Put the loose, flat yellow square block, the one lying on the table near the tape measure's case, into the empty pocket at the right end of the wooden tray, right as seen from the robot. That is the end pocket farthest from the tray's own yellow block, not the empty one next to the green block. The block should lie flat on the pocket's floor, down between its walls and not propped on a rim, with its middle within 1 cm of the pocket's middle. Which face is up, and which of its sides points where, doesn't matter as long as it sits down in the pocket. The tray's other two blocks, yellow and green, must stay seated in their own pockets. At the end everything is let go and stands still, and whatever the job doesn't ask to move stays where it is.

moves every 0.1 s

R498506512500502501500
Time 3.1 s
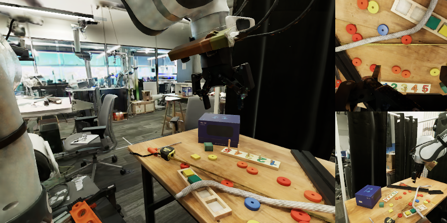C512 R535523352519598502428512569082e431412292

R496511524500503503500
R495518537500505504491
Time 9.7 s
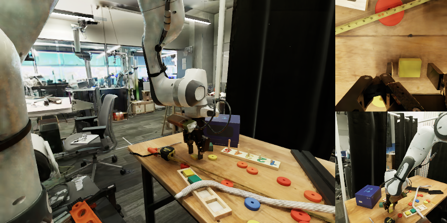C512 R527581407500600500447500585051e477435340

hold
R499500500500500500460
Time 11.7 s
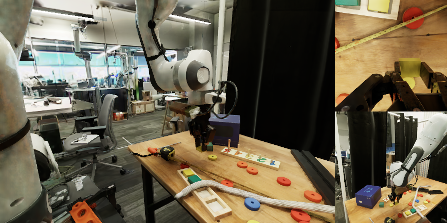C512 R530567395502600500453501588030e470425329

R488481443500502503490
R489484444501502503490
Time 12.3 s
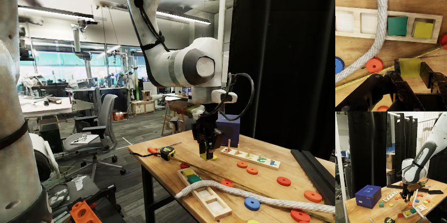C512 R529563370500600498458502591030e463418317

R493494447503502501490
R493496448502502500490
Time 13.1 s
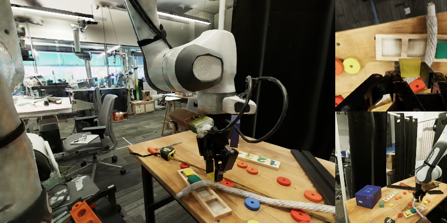C512 R528564346499600498462502593030e459415309

R496499483
R496499485503500499490
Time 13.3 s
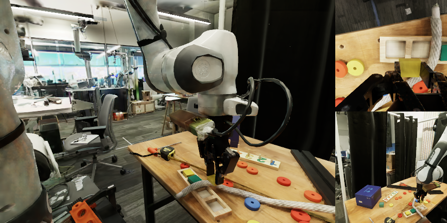C512 R528565344499600498463502593030e459415309

R497499486
R497499487
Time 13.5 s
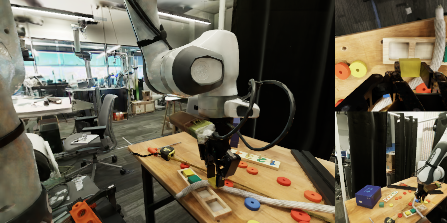C512 R528565342500600498463502593030e459415309

R497499488502500500490
R497499488
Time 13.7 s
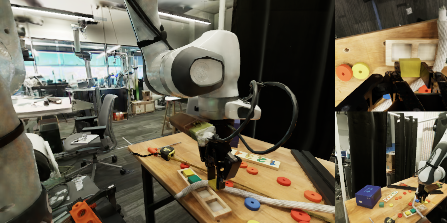C512 R528566341500600498464501593030e459415308

R497499490
R497498493
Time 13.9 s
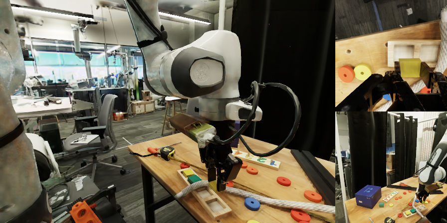C512 R528566340500600498464501593030e459415308

R497497495
R498497496
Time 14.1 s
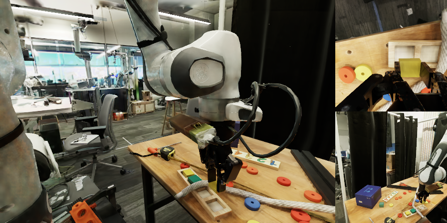C512 R528566339500600498464501593030e459415308

R498497496
R498497496
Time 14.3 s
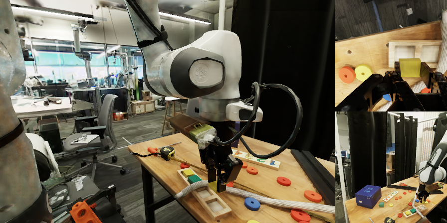C512 R528566339500600499464501593030e459415308

R498496497
R498497499
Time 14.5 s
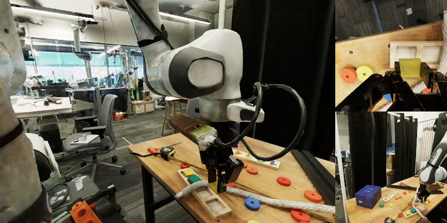C512 R528566338500600500463500593030e458415307

R498497501
R498499502
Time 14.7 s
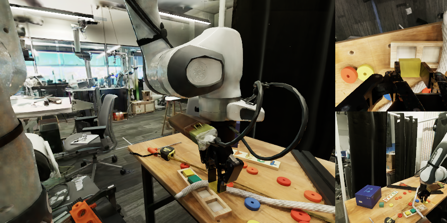C512 R528565338500600500463500593030e458414307

R499500502
hold
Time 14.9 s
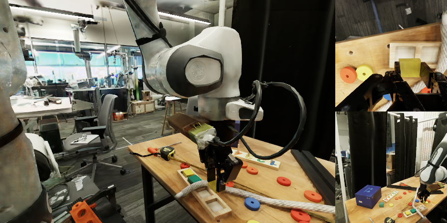C512 R527565338500600500463500593030e457414307

hold
hold
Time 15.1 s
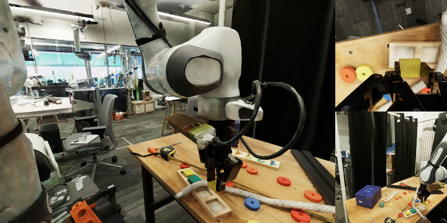C512 R527565338500600500463500593030e457414307

hold
R501511501500501500490
R500519501
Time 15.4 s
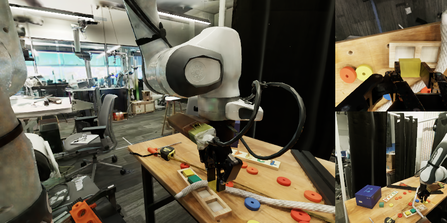C512 R527566339500600501463500593030e458414307

R500524501500502500490
R500527501
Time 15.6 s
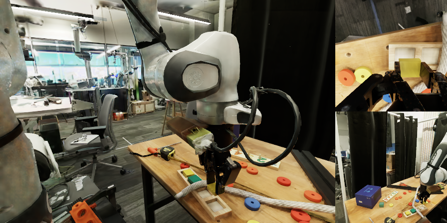C512 R527568339501600501464499593030e460415308

R501526500
R502524501
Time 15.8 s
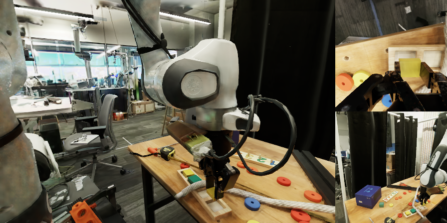C512 R527570339501600501465499594030e462416309

R503519501
R503516501
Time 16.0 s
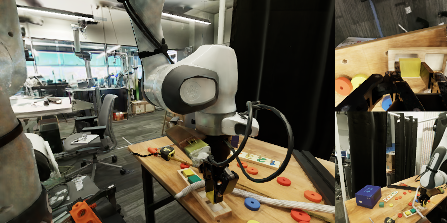C512 R526573338501600501465499594030e464417311

R504515501
R505513501
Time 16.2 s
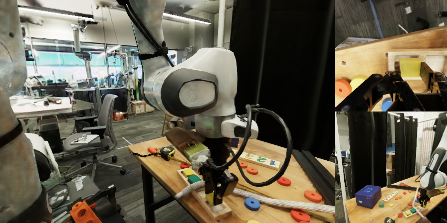C512 R526575338501600501465499594030e465417311

R505512502
R505512502
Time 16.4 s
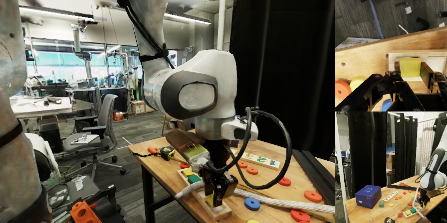C512 R526575338501600501465500594030e466418312

R505511502
R505511502
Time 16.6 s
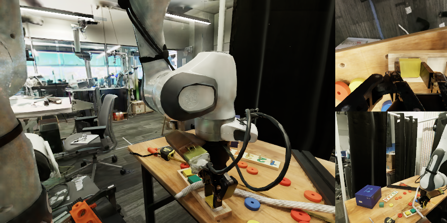C512 R526576338501600501465500594030e467418312

R506509502
R506508502
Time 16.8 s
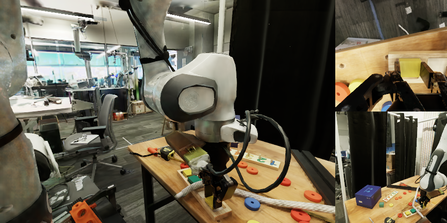C512 R526577338501600501465500594030e467418312

R506507502
R505506502
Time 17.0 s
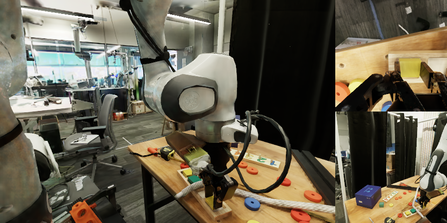C512 R526577338501600501465500594030e468419313

R505506502
R504506501
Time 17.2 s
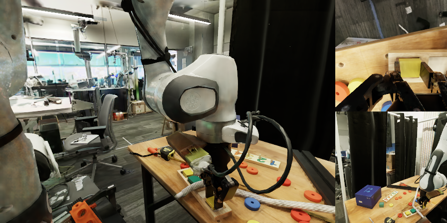C512 R527577339501600501465500594030e468419313

R503505501
R502503500
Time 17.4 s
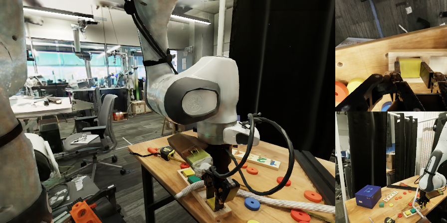C512 R527578339500600500465500594030e470420314

hold
hold
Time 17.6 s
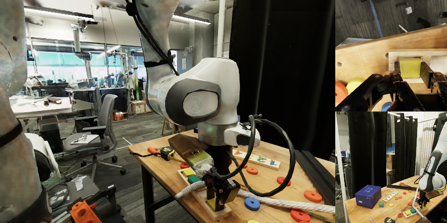C512 R528579339500600500465500594030e470420314

hold
R499498500
R499498500
R499498500
R499498500
R499498500
R499498500
R499498500
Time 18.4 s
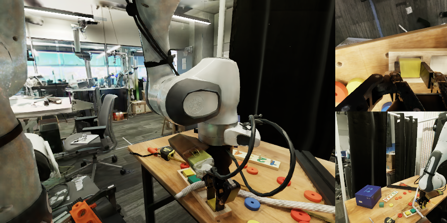C512 R528579339500600500465500594030e470420314

R499498500500500500519
R499498500500500500519
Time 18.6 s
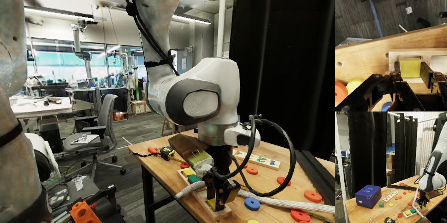C512 R528579339500600500465500594030e470420314

R499498500500500500519
R499498500500500500513
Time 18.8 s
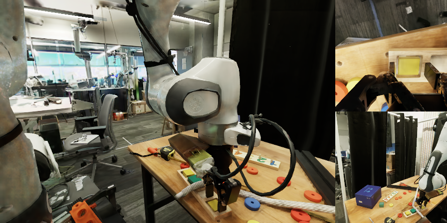C512 R528579339500600500465500594044e470420314

R498499500500500500505
R498500499
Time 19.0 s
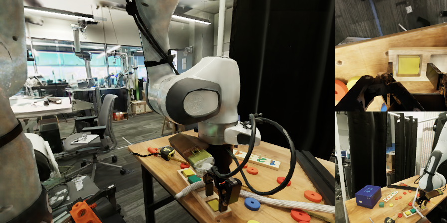C512 R528578339500600500465500594049e470420314

R497500499
R498500499
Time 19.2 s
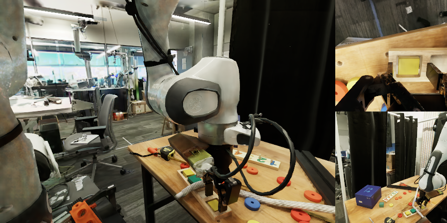C512 R528578339500600500465500594049e470420314

hold
hold
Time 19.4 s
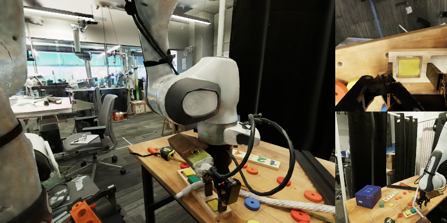C512 R528578339500600500465500594049e469419314

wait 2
R500490500
R500480500
R499461500
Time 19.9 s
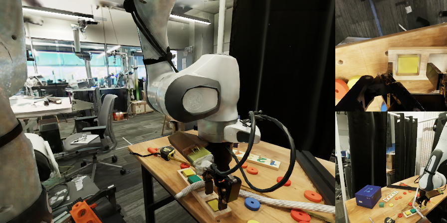C512 R528577339501600501465500594049e469419313

R498445499
R498438498
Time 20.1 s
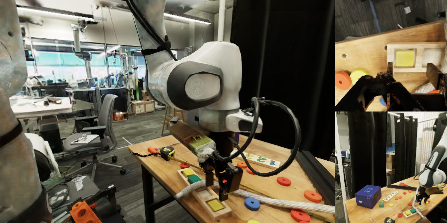C512 R528569340500600501464499593049e461416309

R497438497
R496457496
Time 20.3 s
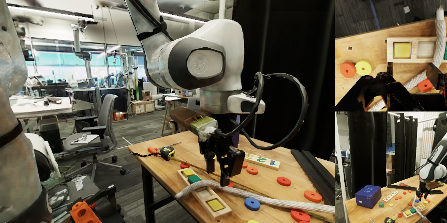C512 R528560340500600502464499593049e454413305

R495476496
R496492495
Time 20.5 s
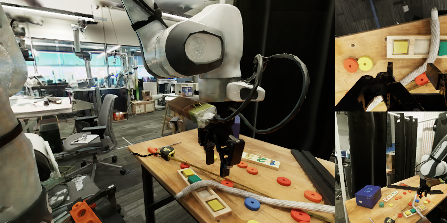C512 R528556340501600502464498593049e449412302

R497501496
R499503496
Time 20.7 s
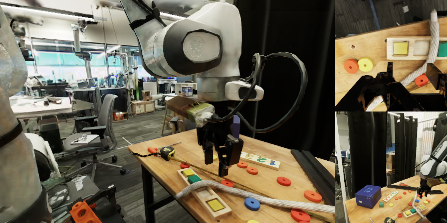C512 R527555339501600502464498593049e448412302

R501502497
R502502498
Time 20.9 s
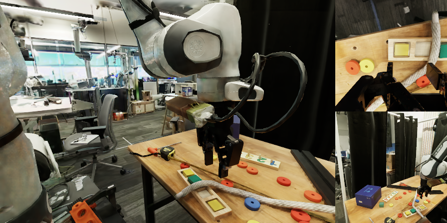C512 R527556339501600501464499593049e448412302

R502501500
R502501501
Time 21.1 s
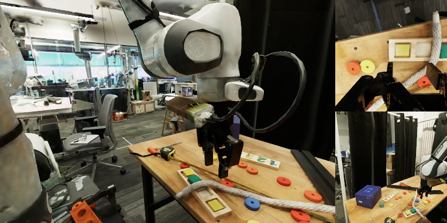C512 R527556338501600501465500594049e448412302

R502501501
R502501501
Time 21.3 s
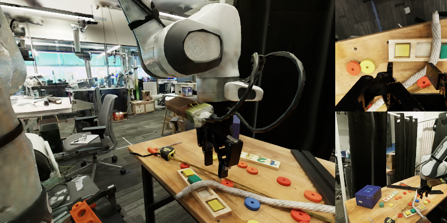C512 R527556338500600501465500594049e448412302

R503501501
R503501501
R502501501
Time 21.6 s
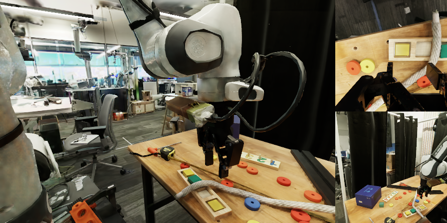C512 R527556339500600500465500594049e448412302

hold
hold
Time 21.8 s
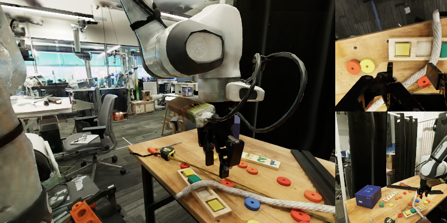C512 R527556339500600500465500594049e449412302

hold
hold
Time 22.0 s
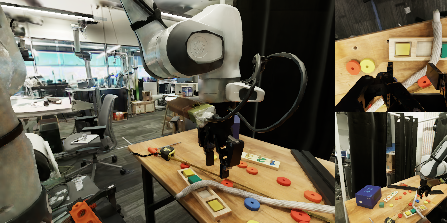C512 R527556339500600500465500594049e449412302

hold
hold
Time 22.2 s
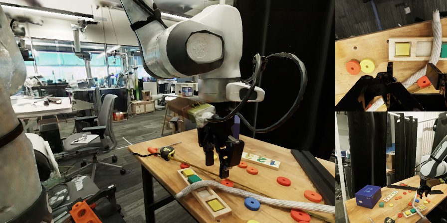C512 R527556339500600500465500594049e449412302

hold
hold
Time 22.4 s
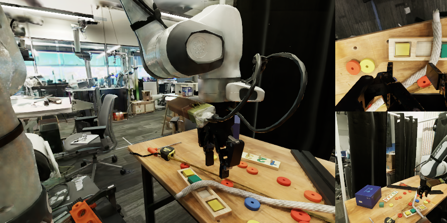C512 R527556339500600500465500594049e449412302

hold
hold
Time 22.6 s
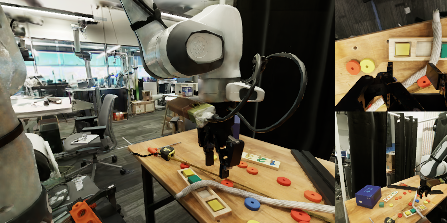C512 R527556339500600500465500594049e449412302

hold
hold
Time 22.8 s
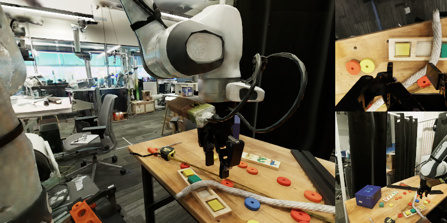C512 R527556339500600500465500594049e449412302

hold
hold
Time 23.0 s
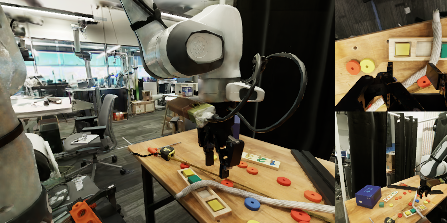C512 R527556339500600500465500594049e449412302

done
